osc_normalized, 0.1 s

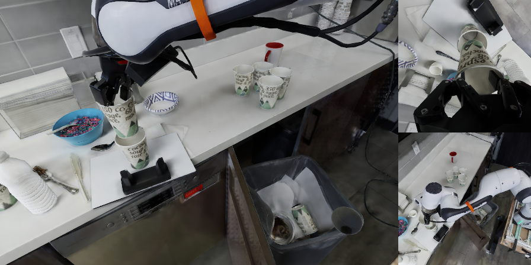R 677 467 232, 31 21 -93, -56 83 0, 53. Camera 160 519 517, 67 -36 -65, -52 -85 -7

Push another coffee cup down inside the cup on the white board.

[0.000, 0.000, 0.000, 0.000, 0.000, 0.000, -0.20]
